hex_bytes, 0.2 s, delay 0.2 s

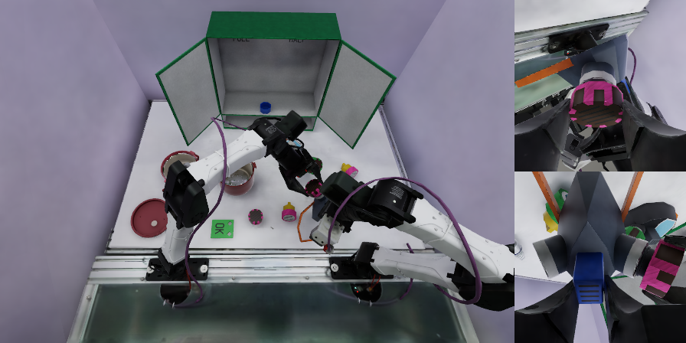R 230 647 271, -12 93 34, -81 -29 51, 24. L 163 639 311, 64 73 -24, 75 -52 41, 52. Camera 850, 0 87 49, 100 0 0

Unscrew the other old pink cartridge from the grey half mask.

8028067FF800800800FFF7FC7FD80C7FD80B7F3DD3
